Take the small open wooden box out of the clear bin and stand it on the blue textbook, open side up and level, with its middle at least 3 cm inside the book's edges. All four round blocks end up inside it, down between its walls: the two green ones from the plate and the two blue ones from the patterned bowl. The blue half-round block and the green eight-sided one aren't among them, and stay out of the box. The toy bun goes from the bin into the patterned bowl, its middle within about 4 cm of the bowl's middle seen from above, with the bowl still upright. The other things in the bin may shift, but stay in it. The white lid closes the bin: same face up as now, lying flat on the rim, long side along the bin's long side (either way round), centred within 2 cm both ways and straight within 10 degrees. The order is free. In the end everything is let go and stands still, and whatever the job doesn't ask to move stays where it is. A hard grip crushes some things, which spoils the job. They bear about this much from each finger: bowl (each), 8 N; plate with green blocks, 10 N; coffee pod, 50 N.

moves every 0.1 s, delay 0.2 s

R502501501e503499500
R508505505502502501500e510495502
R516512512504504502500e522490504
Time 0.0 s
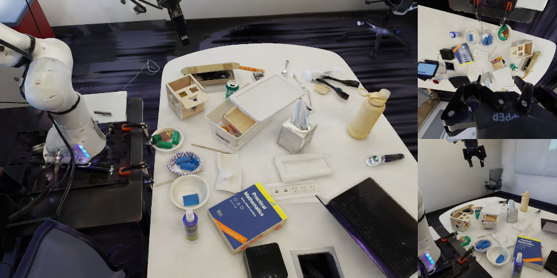C550 R480625447522597502476503597088e348564418

R528520520507507504500e537484506
R539530528510510506500e554479509
R549539534512513508500e570477512
R557549539513516510500e584478515
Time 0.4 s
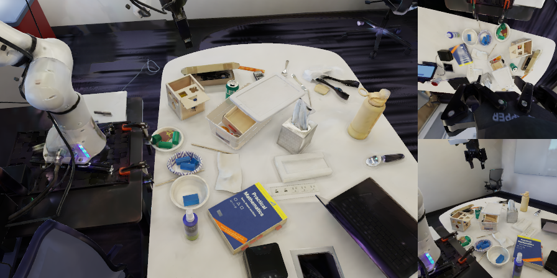C550 R484628449521598504479500598088e353562419

R562560541514519511500e596482518
R565571542514521512500e605489520
R566582541513524513500e611498522
R563592538512526514500e614509524
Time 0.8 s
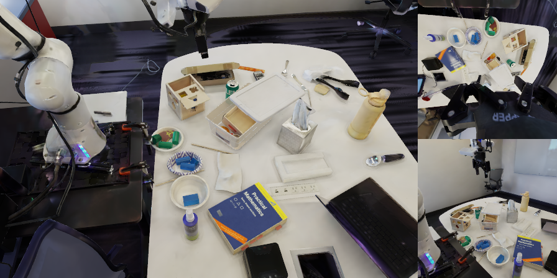C550 R497643458514598514494487599088e372557423

R560601534510528514500e614520525
R554608529509529514500e610530526
R547612523507530514500e604539525
R538613518505529513500e595547524
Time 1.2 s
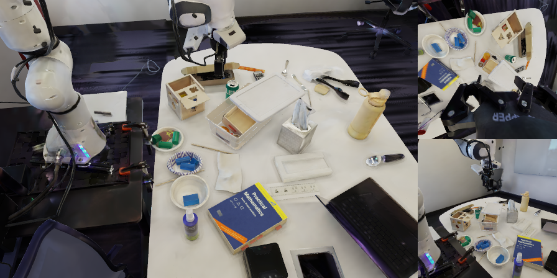C550 R512670467505597522521477595088e402558429

R530610512503528512500e584551523
R523603508502527510500e573553521
R517592505501524509500e560551519
R512578502500521507500e547546516
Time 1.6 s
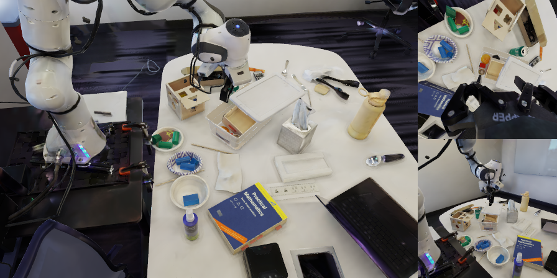C550 R520704471499597526549478584088e428569435

R509560501499517505500e535537513
R509539501499513503500e522526510
R508519502500508501500e511515507
R508505503500506500500
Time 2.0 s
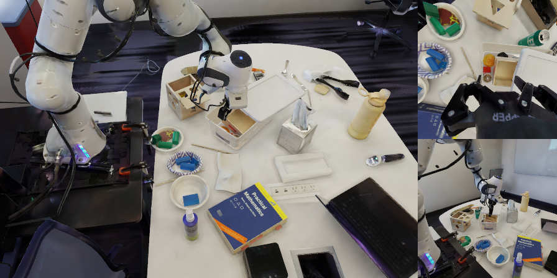C550 R521728470495596526565483574088e442582438

R507498503500504499500
R506496503500503499500
R504497502
R503498502
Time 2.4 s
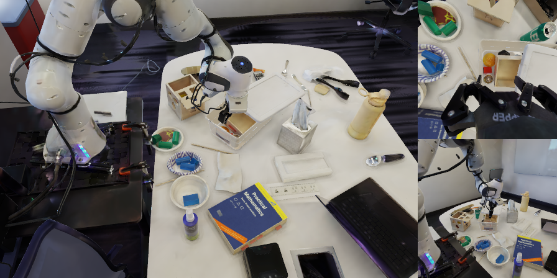C550 R522732470496596526568484571088e445585439

R502498501
R501499501
hold
hold
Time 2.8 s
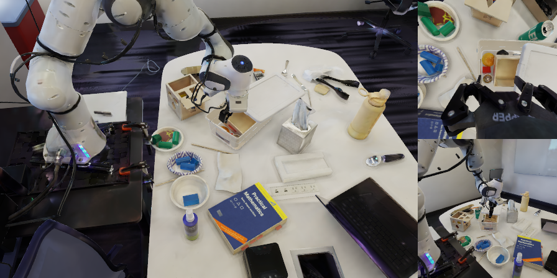C550 R523731471496596527569483570088e445585440

hold
hold
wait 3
R500506503500500501460
R501513506500500501460
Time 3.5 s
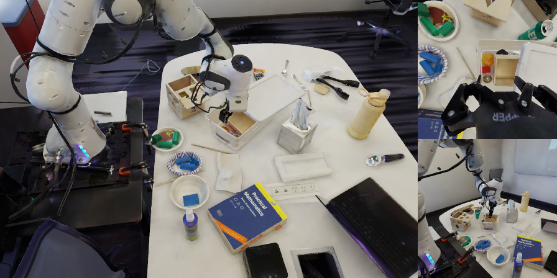C550 R523731471497596526570483570088e445585440

R502522509500500501460
R503530512499500501460
R503540514500501501463
R503546516500501501472
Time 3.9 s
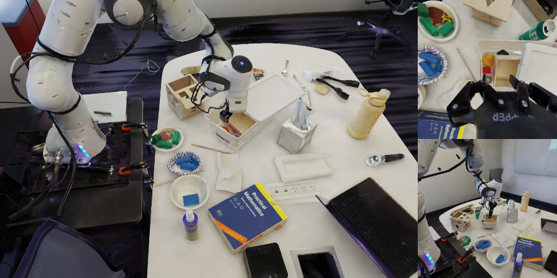C550 R522733472496596526570484570062e446587441

R503545515500501501481
R504542514501500500490
R505535513
R505529512
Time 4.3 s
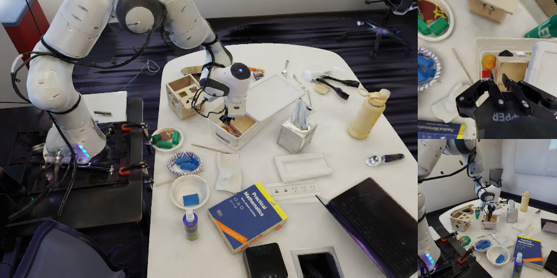C550 R522744475495597525570486570029e450593444

R505520509
R504512507
R504506505
R503503505
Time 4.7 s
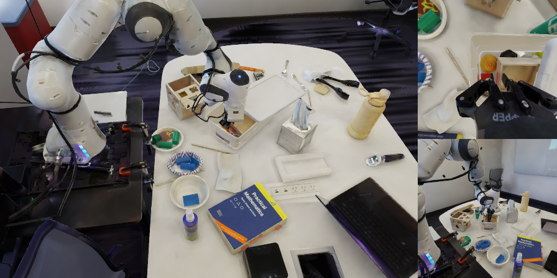C550 R522752477495597525571486569029e454599445

R503502504
R502503504
R501503503501499500471
R501503502501499500471
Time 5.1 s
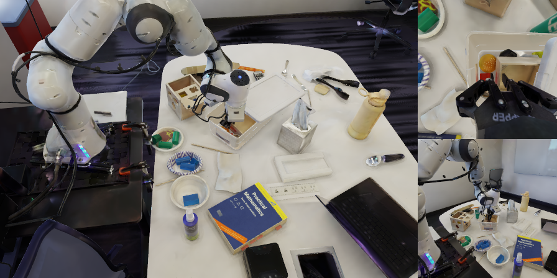C550 R523752477496597525571485569029e454600445

R501503500501500500473
R501501499501500500483
R501500499500499500492
R500500499500499500495
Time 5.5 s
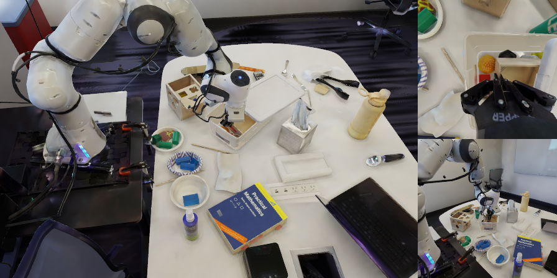C550 R523753478496597526571485569007e454601445

R500500499500500500495
R500500499500500500495
R500500500
hold
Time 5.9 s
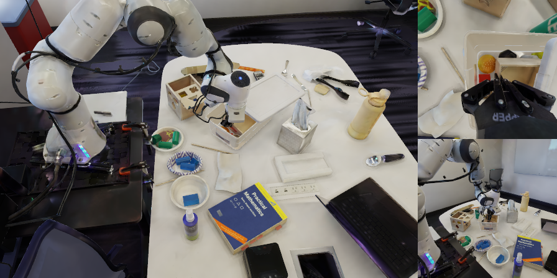C550 R523753478496596526570484569005e454601445

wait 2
R500498500498500500495
R500496500496500500495
R500493501493500500495
R500490502489500500495
R499486502485500500495
R498481503483500500495
R496479502483500501495
R496478501484501501495
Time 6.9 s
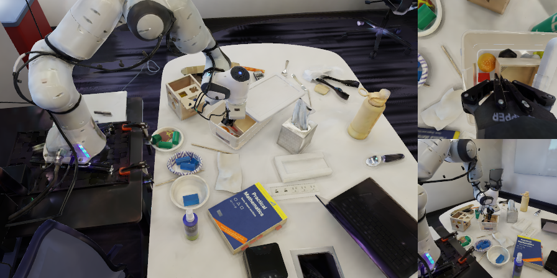C550 R524753479497598519569489571005e452601451

R496480499486501501495
R496482496489501501495
R496485495492501501495
R496487494494502501495
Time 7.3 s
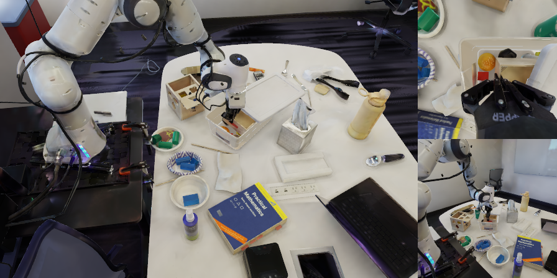C550 R524750481497600506569498573005e448600460

R496488494496502501495
R496488494496501501495
R496489495496501502495
R495489497497501501495
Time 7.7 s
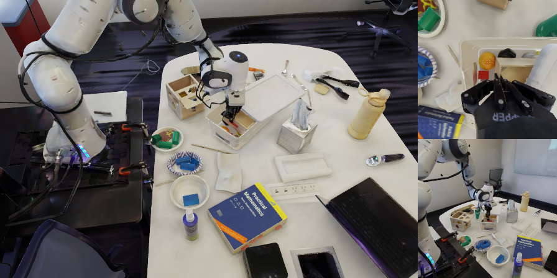C550 R524749480498600503569500572005e446600462

R496491500
R496494500
R496498499
R497501498
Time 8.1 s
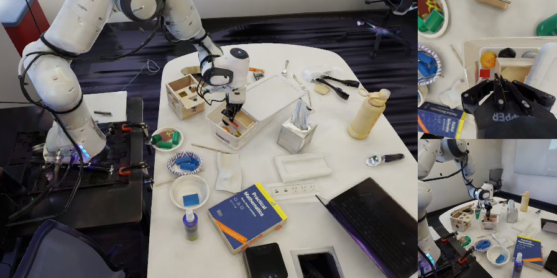C550 R524746480497600500570502572005e445599462

R498502498
hold
hold
R502500501
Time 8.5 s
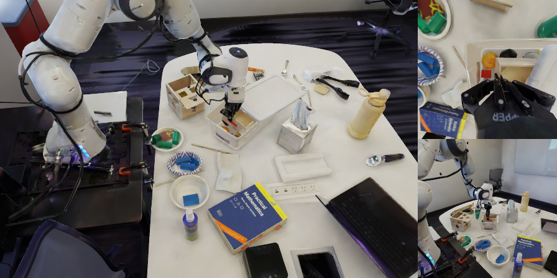C550 R522746479496600500570503572005e445598462

R503500501
R503500501
R503500501
R502500501
R502500501
R502500501
R502501500
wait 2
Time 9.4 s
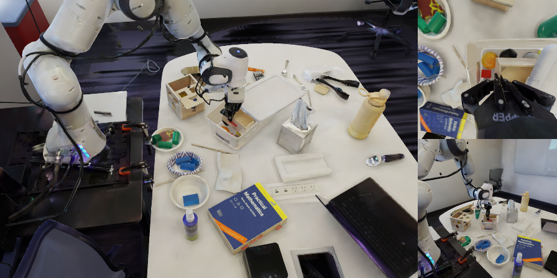C550 R523746479496600500570503572005e445598462

hold
R499499499498499502495
R498496498497499503495
R496491496492499505495
R493485494488499508495
R491480494485500509495
R490477495483500510495
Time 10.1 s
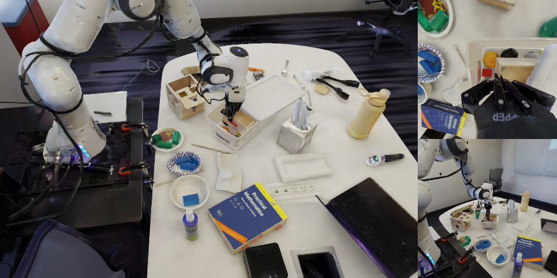C550 R523745478495600496568506573005e444597463

R489476494482500511495
R490475492482500512495
R492476491482501513495
R494477490483501513495
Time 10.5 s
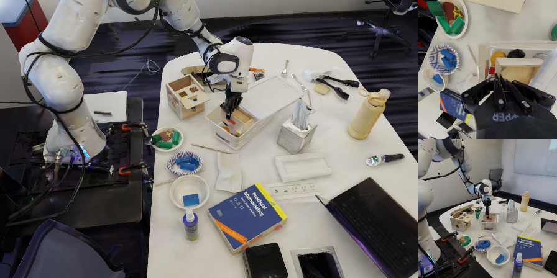C550 R519738476485597481565524572005e441597467

R497481491484501512495
R498486492485501511495
R494489489488500507495
R489490486490499503495
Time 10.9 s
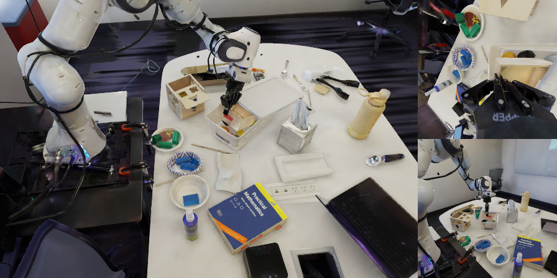C550 R516730474473591468561542567005e440598469

R483490483493499500495
R477487481495499498495
R472483480498499496495
R469479480500499493495
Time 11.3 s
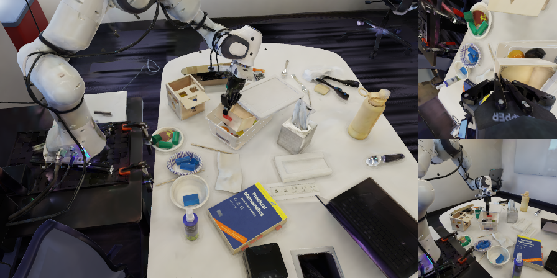C550 R515727469470587461559549564005e440598470

R471474482505499491495
R473470484508500489495
R475467485511500488495
R475464485513501487495
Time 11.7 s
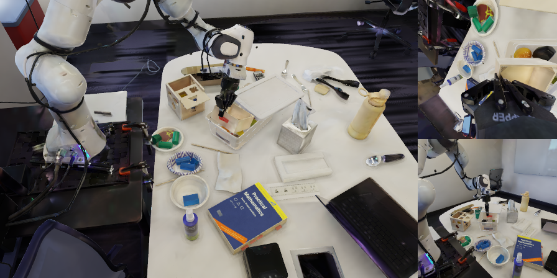C550 R511723464477589460560545566005e434590468

R476466487513501488495
R477470489512501489495
R480479494508500493495
R484487498505500496495
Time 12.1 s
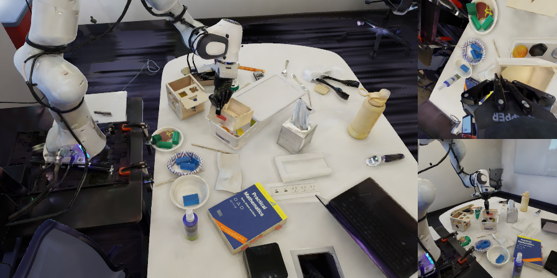C550 R507715459489595470565530570005e426577460

R489493502502500498495
R495496503
R498497502
R500497501
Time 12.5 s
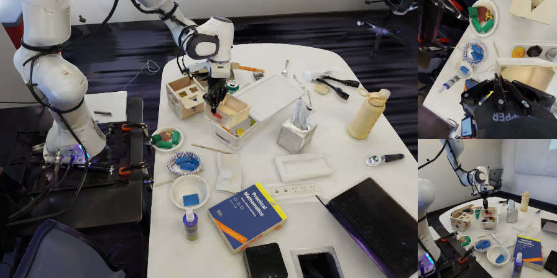C550 R503711458492597476566524572005e421570454

R500497500
R500497500
R500498500
hold
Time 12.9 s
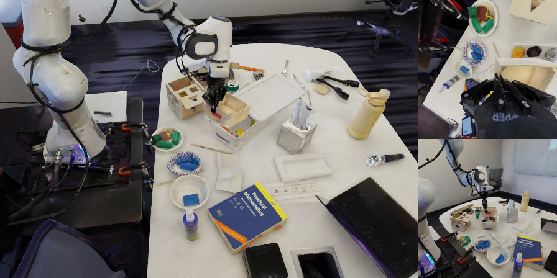C550 R503711458493597475566523572005e420570454

hold
hold
hold
hold
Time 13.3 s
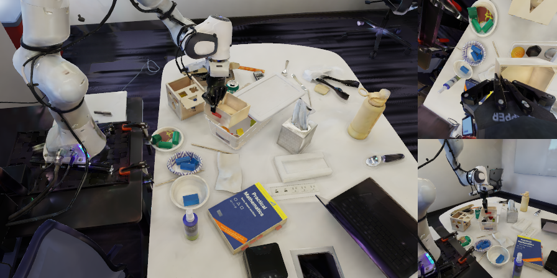C550 R503711458493597475566523571005e420570454

R502501498e502500499
R506503490501501500495e506501496
R512506478501502499495e512503493
R519511463502504499495e519506487
R525516449503504499495e527508481
R529521437504504499495e534512475
R531526427504504499495e538515470
R530530420504505498495e541518464
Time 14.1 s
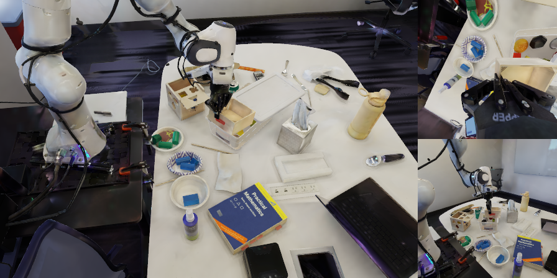C550 R508712448494597477571520568005e423570450

R528533415504505498495e542520458
R525534412505505498495e540522453
R522534411506505497495e537523447
R518534411506505496495e533523443
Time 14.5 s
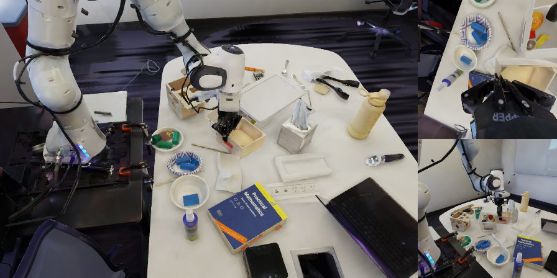C550 R514717423496598481576515563005e432572439

R513532414506506496495e527523440
R508531419506506495495e521523440
R505528426506505495495e516522442
R503526435505504495495e511521446
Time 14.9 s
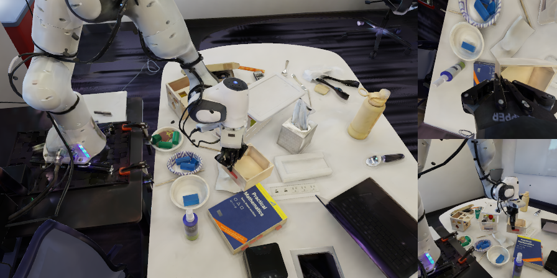C550 R517724395500599486582508556005e438576423

R502523446505503495495e508519453
R503520459504502496495e506517462
R504517474504501498495e506515472
R506514488503500499495e506513482
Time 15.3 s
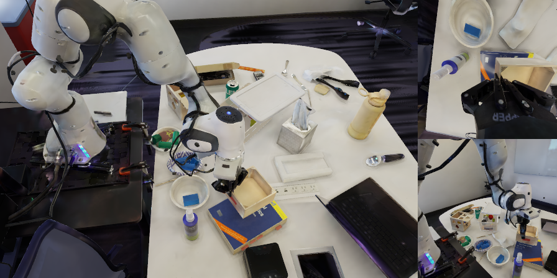C550 R516728374505599489586501551005e440579409

R507513497
R507512501
R506512501
R505512499
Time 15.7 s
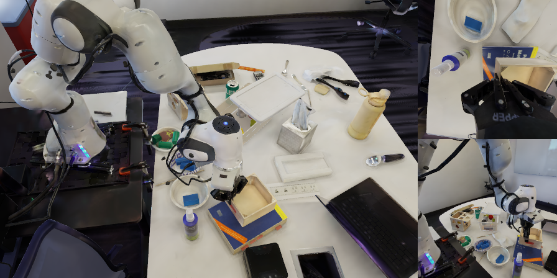C550 R516729369507599490587499549005e440581405

R504512497
R504511497
R503508497
R502505499
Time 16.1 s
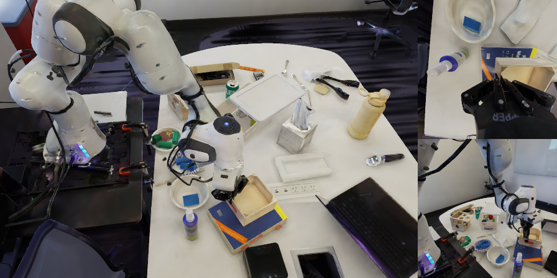C550 R517731370507599491587498550005e440582404

hold
R501498502
R500497502
R499497501
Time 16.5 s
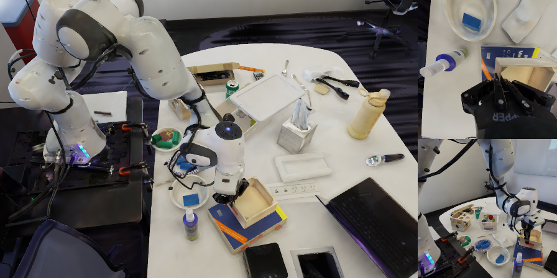C550 R517733369507599492586498550005e442584402

R498498501
R498498501
R498498501
R498498501
R498498501
R498498501
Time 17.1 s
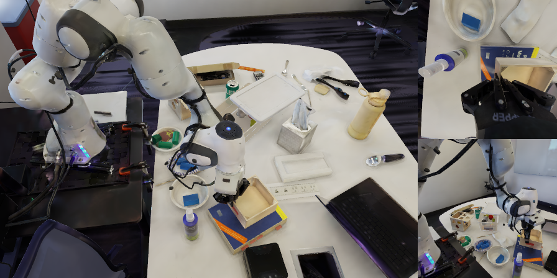C550 R518733369507599492586498550005e442584402

R498498501
R498498501
R498498501
R498498501
R498498501
R498499501
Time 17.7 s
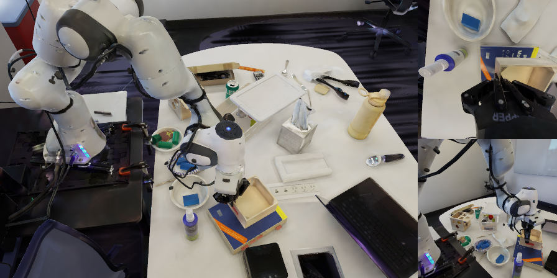C550 R518733369507599492587498550005e442583402

hold
hold
hold
hold
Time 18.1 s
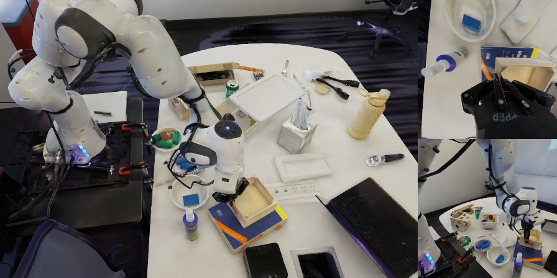C550 R517732369507599492587498550005e441583403

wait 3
R500507499
R501513499
R501523499
R502531499
R504529498
R506531498
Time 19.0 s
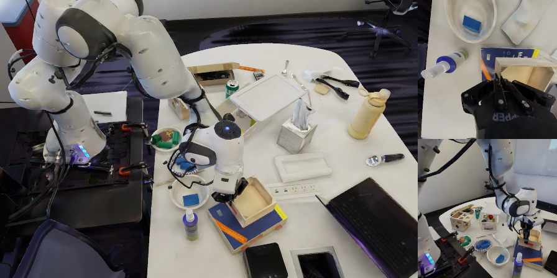C550 R516734370506600492586498550005e442584403

R508529497
R509527496
R510522496
R509520496
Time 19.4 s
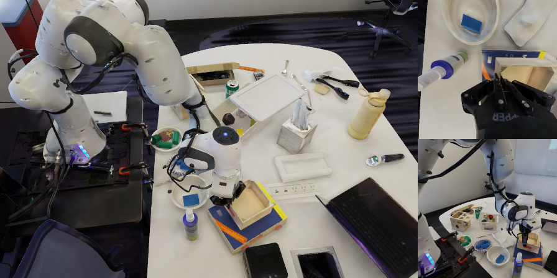C550 R515740370506600493586499551005e445587402

R509519496
R509518497
R508517497
R508517497
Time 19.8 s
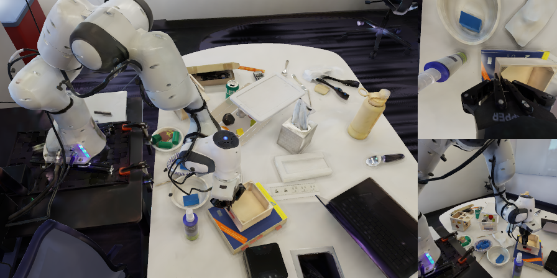C550 R515743370506600493586499551005e446590401

R508518497
R508518497
R508516497
R508514497
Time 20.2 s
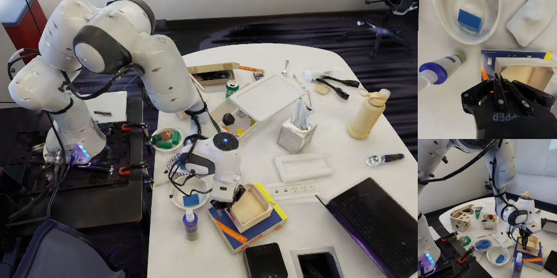C550 R516746370506600493586499551005e448591401

R508511497
R508510498
R507509498499501498521
R507510498499501498521
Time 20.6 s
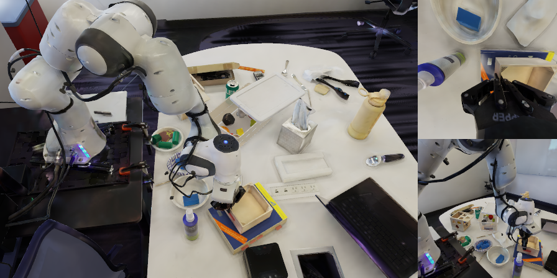C550 R516747370506600493586499551005e448593401

R505509498499501499520
R503508499500501500511
R502505500
R501502500
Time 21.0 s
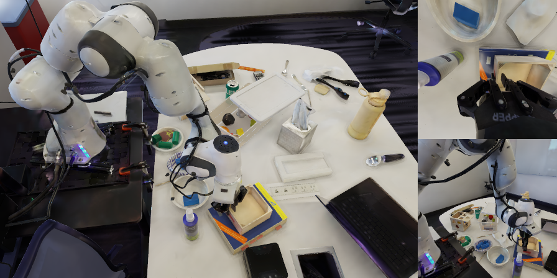C550 R517748369507599492586498551025e449594401

hold
hold
R499499501
R498499501
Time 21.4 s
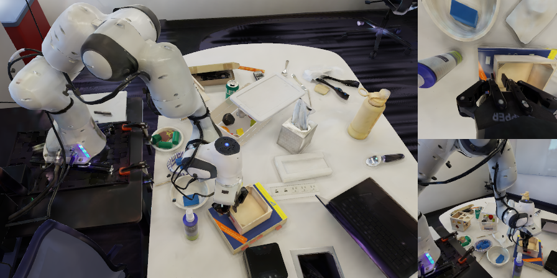C550 R518750369507599492586498550026e450595400

R498499501
R498499501
R498499501
R498499501
R498499501
R498499501
R498499501
R498499501
R498499501
R499498501
R499498501
R500498500
R499498500
R499498500
R499498500
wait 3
R499491500
R498482501
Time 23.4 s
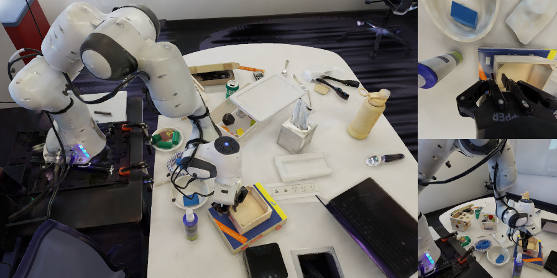C550 R518749370507599492586498550026e450595401

R497468503
R496456504
R495449504500500500530
R494446505500500500530
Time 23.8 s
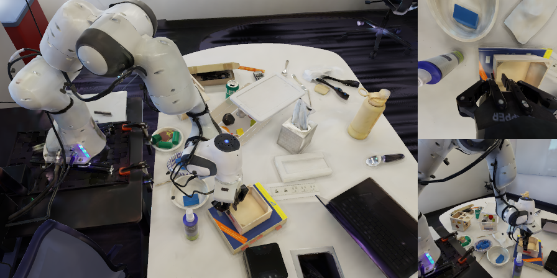C550 R518745370508599492586498550026e448592401

R494461504500500500527
R494478504500500501518
R496492503500500501509
R498501502
